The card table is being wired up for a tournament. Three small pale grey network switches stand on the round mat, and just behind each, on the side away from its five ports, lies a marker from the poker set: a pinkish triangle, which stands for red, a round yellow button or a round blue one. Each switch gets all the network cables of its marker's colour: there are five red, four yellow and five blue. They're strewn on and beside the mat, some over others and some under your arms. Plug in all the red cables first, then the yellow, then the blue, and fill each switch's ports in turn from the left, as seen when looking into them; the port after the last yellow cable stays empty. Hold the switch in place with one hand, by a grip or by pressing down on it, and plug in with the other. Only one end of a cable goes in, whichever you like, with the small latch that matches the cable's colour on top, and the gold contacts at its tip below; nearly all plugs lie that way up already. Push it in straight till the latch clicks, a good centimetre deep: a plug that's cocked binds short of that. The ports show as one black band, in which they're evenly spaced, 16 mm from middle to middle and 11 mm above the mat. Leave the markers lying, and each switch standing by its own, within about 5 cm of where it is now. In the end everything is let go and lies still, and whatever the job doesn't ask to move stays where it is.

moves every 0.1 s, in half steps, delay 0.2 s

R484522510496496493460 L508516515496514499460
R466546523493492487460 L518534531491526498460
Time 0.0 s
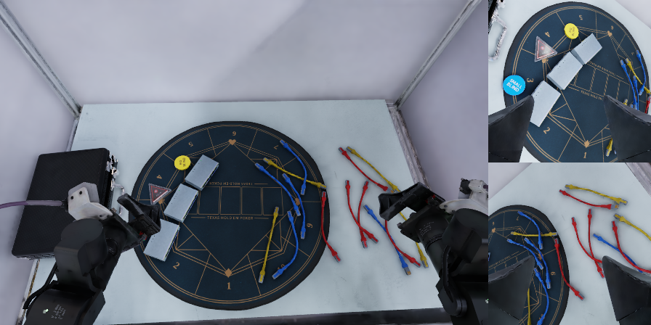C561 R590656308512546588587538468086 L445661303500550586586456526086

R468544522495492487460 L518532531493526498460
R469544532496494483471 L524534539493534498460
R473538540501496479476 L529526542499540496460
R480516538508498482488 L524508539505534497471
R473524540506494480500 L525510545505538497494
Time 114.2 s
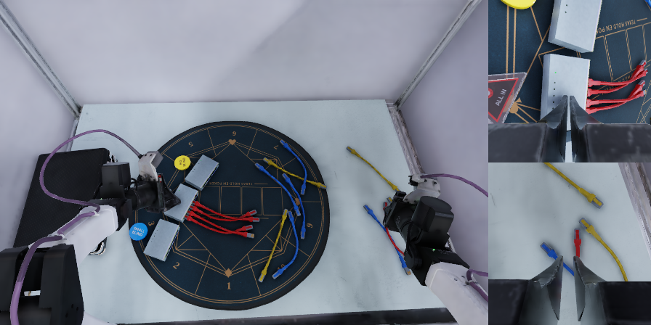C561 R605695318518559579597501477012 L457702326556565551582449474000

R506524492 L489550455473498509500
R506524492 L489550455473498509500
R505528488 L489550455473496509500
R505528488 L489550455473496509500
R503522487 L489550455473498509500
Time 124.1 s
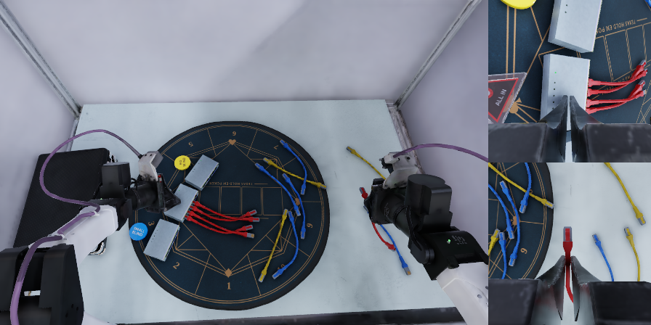C561 R576671316486566574598501518006 L457702326556565551582449474000

R404436527524466505495 L489550455473498509500
R400434530524464507495 L489550455473496509500
R397430535527464508495 L489550455473498509500
R395428535529464508495 L489550455473498509500
R391428534529464509495 L489548455473496509500
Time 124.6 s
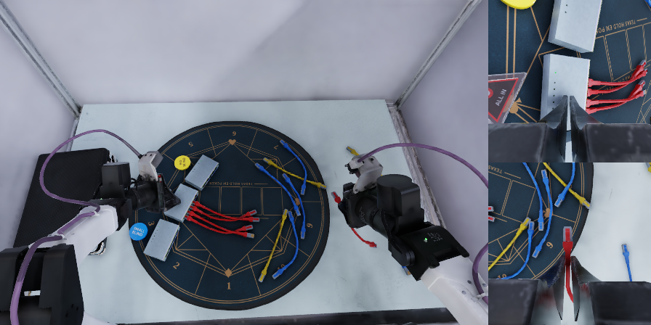C561 R562672314472568568593502536006 L457702326556565551582449474000

R389428533527464510495 L489550455473498509500
R389426535528464512495 L489550455473498509500
R387426533528464514495 L489548455473496509500
R384426532526462514495 L489548455473498509500
R386426532526464514495 L489550455473496509500
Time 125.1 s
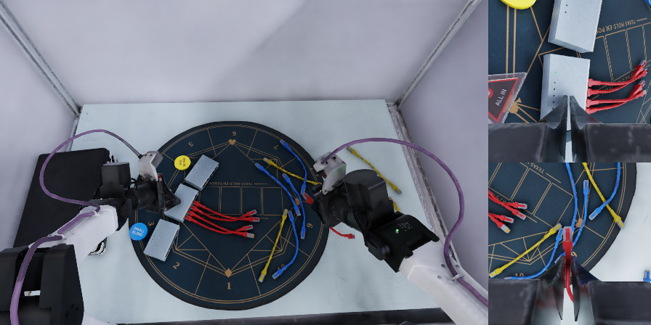C561 R543673315457568559582502557006 L457702326556565551582449474000

R382426531527462516495 L489550455473496509500
R379426529525462517495 L489550455473498509500
R383428526525462517495 L489550455473496509500
R379426525525460517495 L489550455473498509500
R378428521523460517495 L489550455473498509500
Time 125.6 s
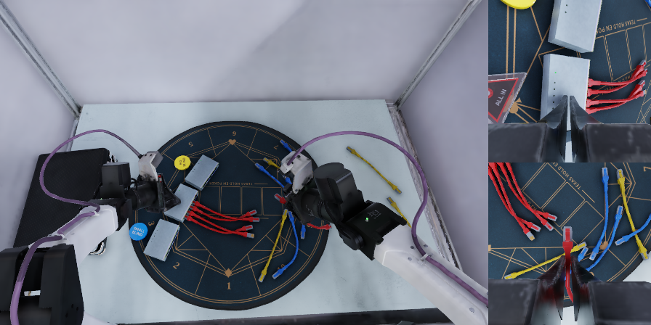C561 R526674316444568548568504573006 L457702326556565551582449474000

R380428521523460517495 L489550455473496509500
R379438519521458518495 L489550455473498509500
R381448516521456518495 L489550455473498509500
R395452515519460518495 L489550455473496509500
R406472519519470518495 L489550455473496509500
